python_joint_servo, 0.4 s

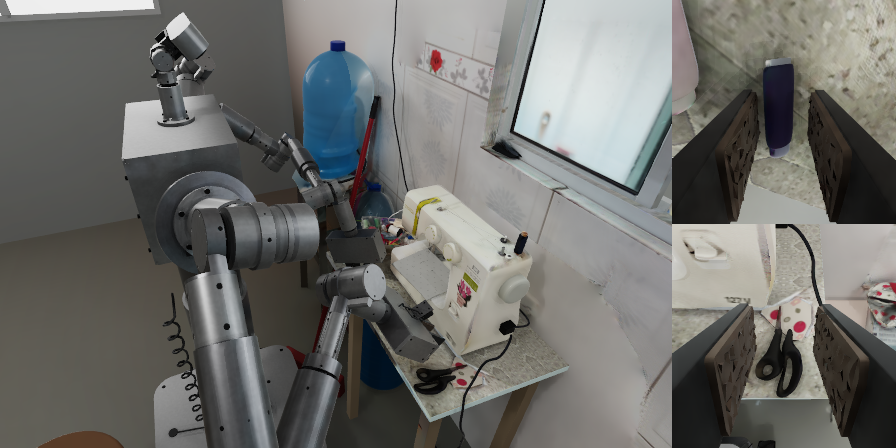R joints 80 -64 -95 -143 15 76 49, 338 -368 177, 73 0 -68, 0 -100 0, 28. L joints 35 98 -24 -89 -35 75 -138, 368 -28 24, 23 -25 -94, 63 -69 34, 24. Camera -45 -804 821, 31 77 -56, 93 -38 0
right.servo_j([1.404, -1.110, -1.658, -2.492, 0.253, 1.330, 0.861])
right.gripper.move(0.028)
left.servo_j([0.619, 1.706, -0.421, -1.562, -0.602, 1.316, -2.403])
left.gripper.move(0.024)

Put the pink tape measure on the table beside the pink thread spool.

right.gripper.move(0.027)
left.servo_j([0.555, 1.709, -0.426, -1.571, -0.686, 1.397, -2.311])
left.gripper.move(0.023)
